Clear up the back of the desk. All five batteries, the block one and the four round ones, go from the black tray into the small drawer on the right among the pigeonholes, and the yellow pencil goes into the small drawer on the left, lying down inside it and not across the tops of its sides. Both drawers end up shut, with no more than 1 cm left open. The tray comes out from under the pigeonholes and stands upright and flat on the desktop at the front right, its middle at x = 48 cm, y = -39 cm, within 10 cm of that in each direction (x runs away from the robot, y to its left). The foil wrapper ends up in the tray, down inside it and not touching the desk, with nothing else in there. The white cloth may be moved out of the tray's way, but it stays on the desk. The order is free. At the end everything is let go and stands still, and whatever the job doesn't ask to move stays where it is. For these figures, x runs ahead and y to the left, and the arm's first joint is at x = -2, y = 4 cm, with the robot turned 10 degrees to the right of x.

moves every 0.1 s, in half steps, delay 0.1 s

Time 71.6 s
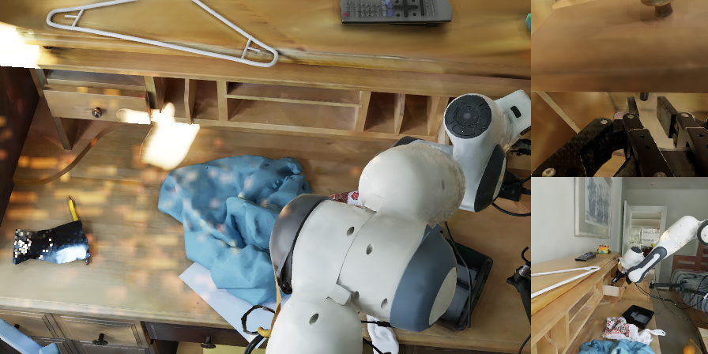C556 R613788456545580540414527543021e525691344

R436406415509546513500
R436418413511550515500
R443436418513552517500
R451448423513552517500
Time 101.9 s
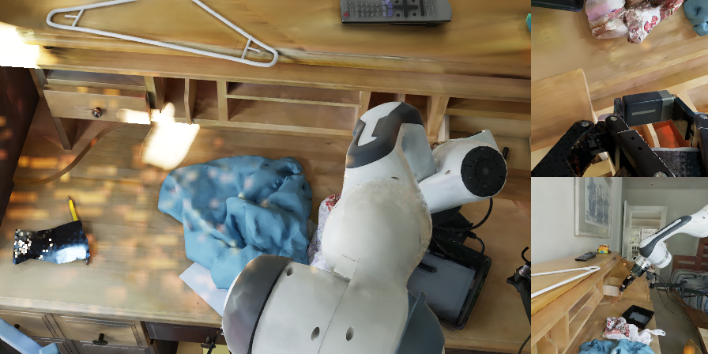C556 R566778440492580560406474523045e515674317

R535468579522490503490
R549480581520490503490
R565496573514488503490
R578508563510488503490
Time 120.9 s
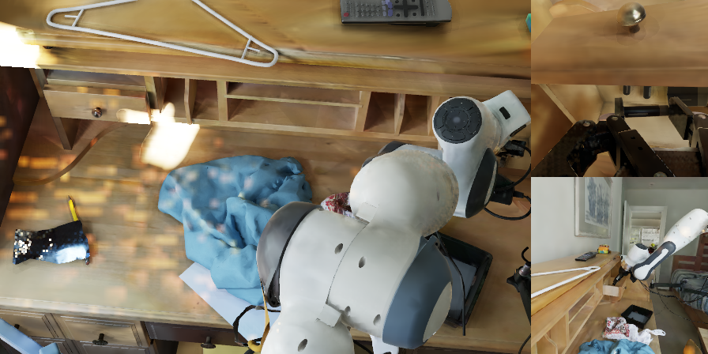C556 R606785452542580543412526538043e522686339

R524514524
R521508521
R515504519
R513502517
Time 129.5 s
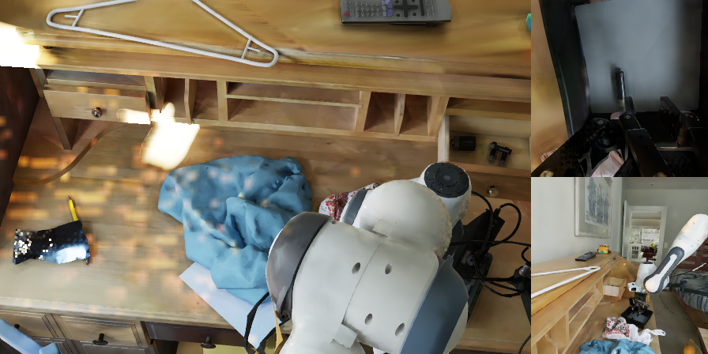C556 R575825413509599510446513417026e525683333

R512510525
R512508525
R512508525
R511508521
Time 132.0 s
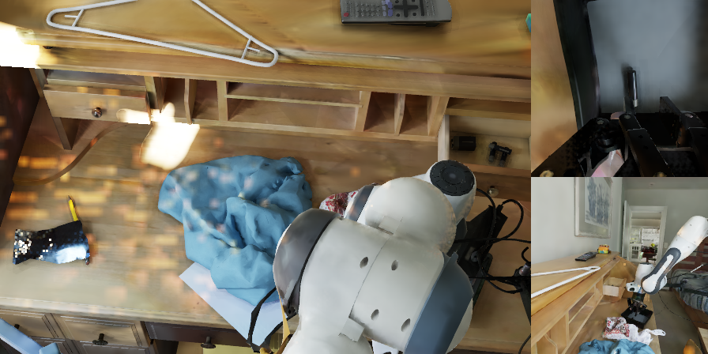C556 R576826416508599512447514416026e527685335

hold
R503518508502498498500
R507534515504494498500
R507534515504494498500
R507546515
R507550517
R507550517
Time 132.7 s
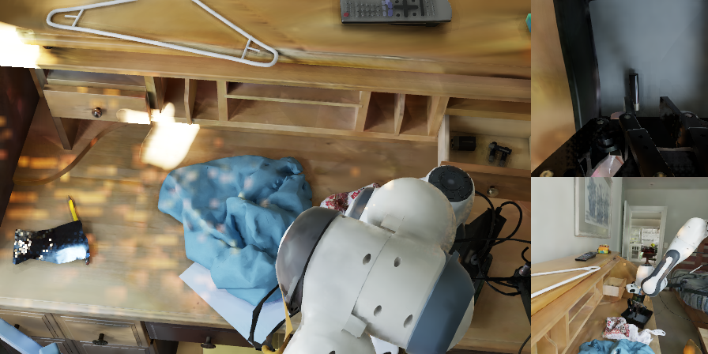C556 R577830416509599513449516415026e528686337

R507544519
R509538521
R508534523
R508534525
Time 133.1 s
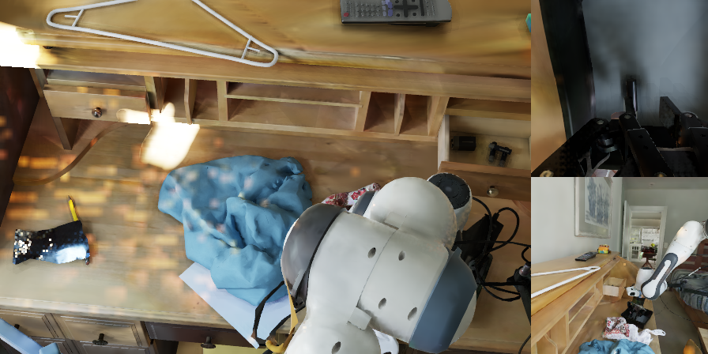C556 R577833416509599513449516415026e529688339

R508528523
R508528523
R508528523
R507528520
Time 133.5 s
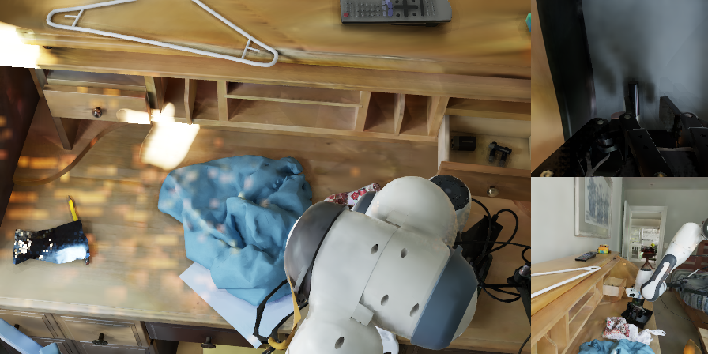C556 R577835417509599513449516415026e530689340

R507526520
R507524520
R507520520
R505518518
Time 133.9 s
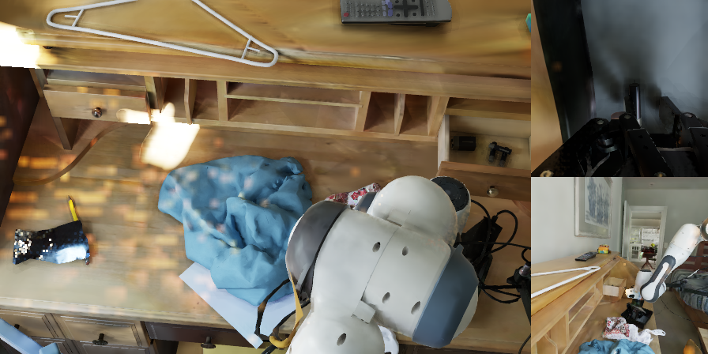C556 R577837417509599513449516415026e531691341

R505516518
R505516518
R505514516
R505512510
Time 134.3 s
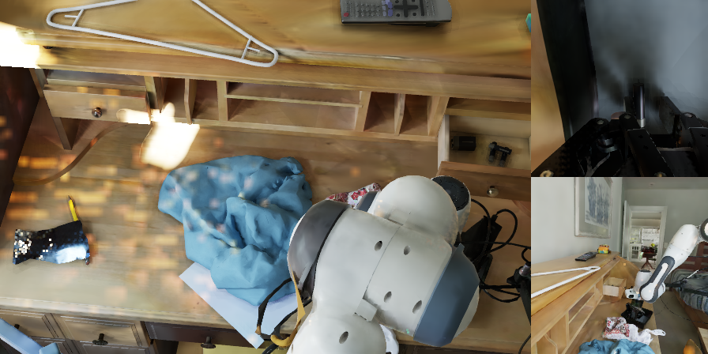C556 R577838418508599514449516415026e531691342

R502510506
R500510502
R500510500
R498506500498500500474
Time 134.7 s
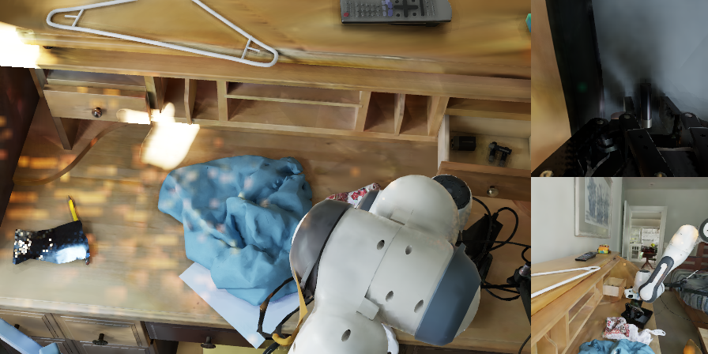C556 R578838419509599514450517415026e532692342

R498504500498500500474
R498504500498500500477
R498504498498500500487
R498502498498500500491
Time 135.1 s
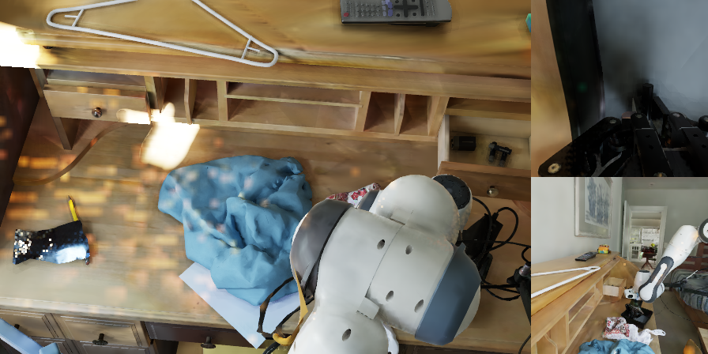C556 R578838419508599514450517415010e532692342

R498502498498500500491
R498502498498500500491
hold
hold
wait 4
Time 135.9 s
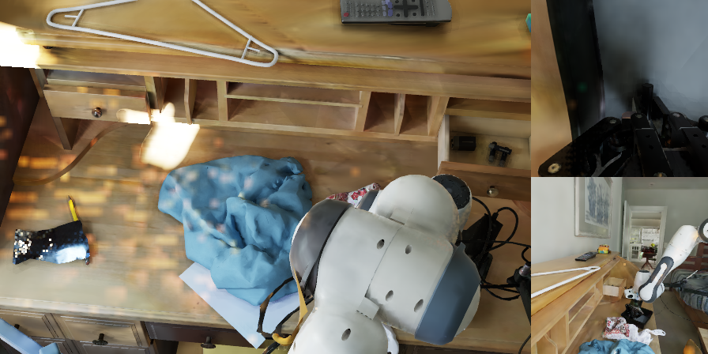C556 R578838419509599514450517415010e532692342

hold
hold
hold
hold
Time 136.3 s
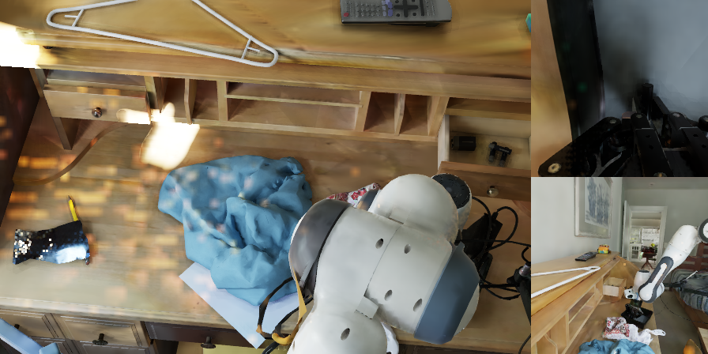C556 R578838419509599514450516415010e531692342

R494466494
R493430487
R491386491504514500491
R492344495510524499491
R492320499514536499491
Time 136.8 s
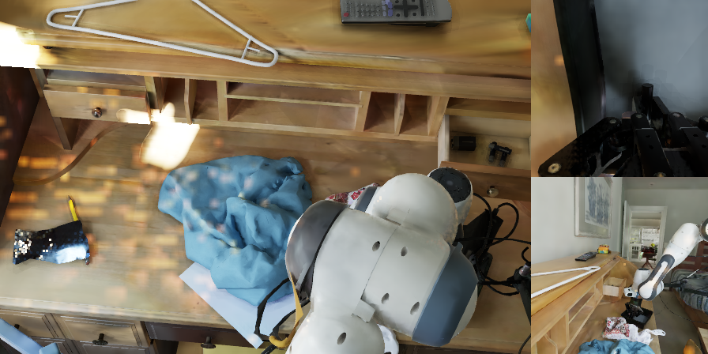C556 R578831421509599513446516417010e529688339

R489356491512528499491
R489360491514532499491
R488366493516538501491
R490356499520546501491
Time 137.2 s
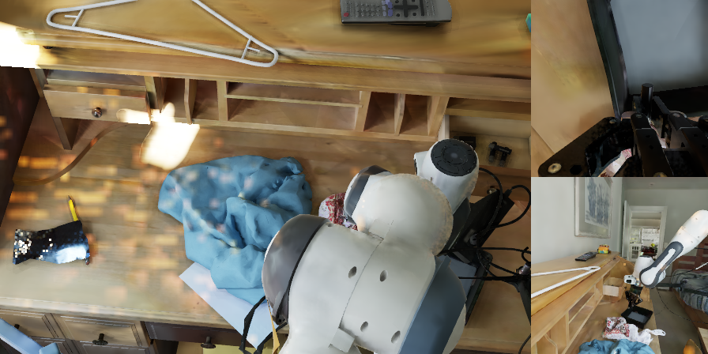C556 R578811423511598518434521428010e523681329

R489342507524546504491
R487332511528546506491
R493334522529544510491
R498340532533544512491
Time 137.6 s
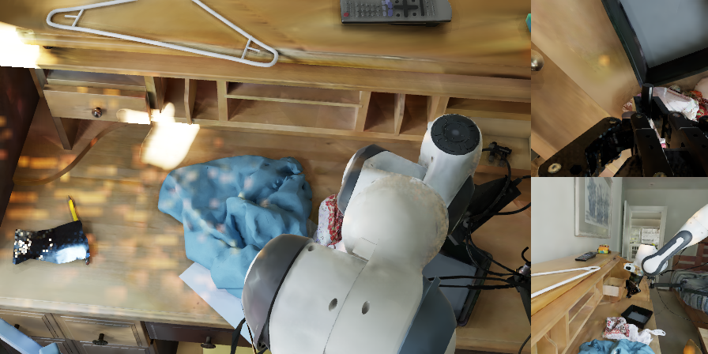C556 R577793427514596525421526445010e518676321

R512356553533542512491
R523372572535542512491
R533402580533542512491
R540428585531542512491
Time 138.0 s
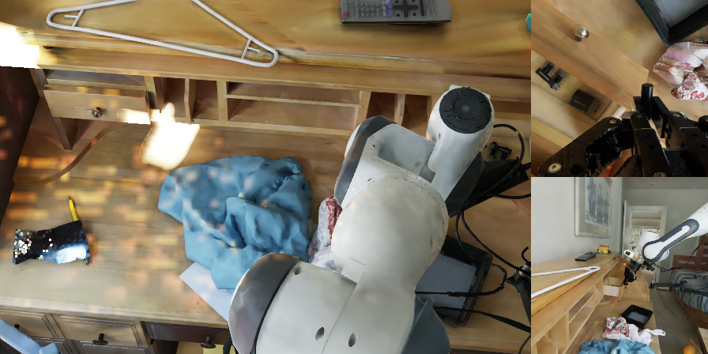C556 R579774436516592536410529467010e516674316

R536454567525532510491
R542488561526534508491
R548512555528538508491
R561532548528544506491
